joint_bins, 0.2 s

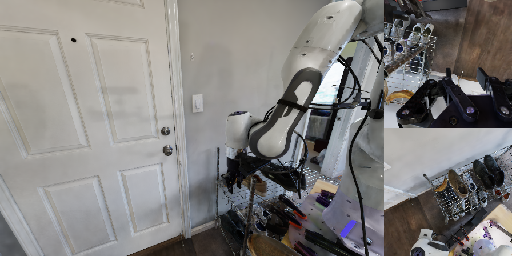R joints 15 -1 18 -159 -1 157 40, 322 209 98, 0 -3 -100, 10 99 -3, 48. Camera 52 611 516, 80 -54 -27, -57 -82 -4

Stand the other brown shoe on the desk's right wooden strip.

114 138 115 134 128 133 106 140
